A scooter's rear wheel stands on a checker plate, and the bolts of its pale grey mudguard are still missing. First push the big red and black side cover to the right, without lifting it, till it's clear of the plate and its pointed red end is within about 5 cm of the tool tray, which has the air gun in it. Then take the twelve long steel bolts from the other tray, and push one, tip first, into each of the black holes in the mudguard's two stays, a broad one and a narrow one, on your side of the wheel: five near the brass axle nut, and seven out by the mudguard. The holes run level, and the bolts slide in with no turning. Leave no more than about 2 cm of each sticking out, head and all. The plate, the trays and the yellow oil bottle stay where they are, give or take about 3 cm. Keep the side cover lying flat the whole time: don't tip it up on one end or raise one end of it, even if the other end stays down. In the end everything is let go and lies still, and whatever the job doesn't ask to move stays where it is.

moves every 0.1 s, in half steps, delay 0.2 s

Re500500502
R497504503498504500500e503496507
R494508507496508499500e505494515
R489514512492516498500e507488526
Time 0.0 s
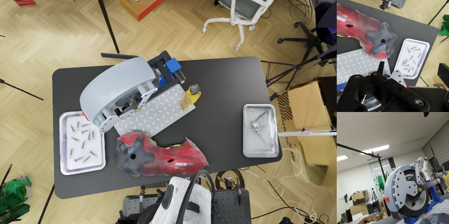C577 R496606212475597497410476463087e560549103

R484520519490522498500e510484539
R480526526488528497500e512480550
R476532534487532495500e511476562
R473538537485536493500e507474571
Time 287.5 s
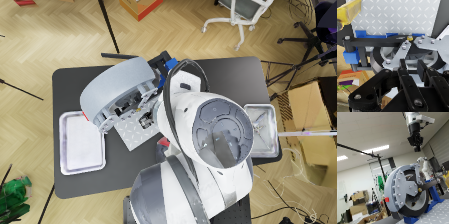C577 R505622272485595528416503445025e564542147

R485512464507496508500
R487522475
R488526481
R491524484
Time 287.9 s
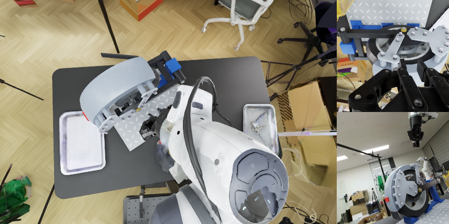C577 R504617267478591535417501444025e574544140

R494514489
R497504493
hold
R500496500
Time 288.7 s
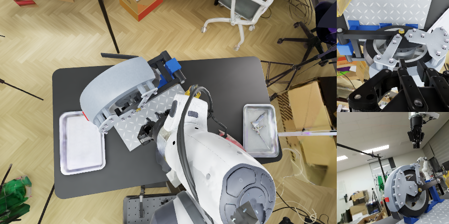C577 R503620265477591536417501444025e576545139

hold
hold
hold
hold
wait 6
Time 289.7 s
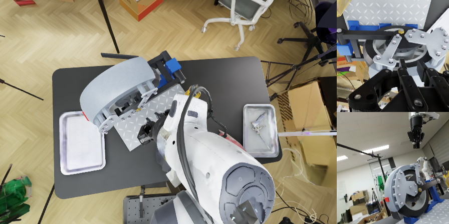C577 R503620265477591535417501444025e576545140

done
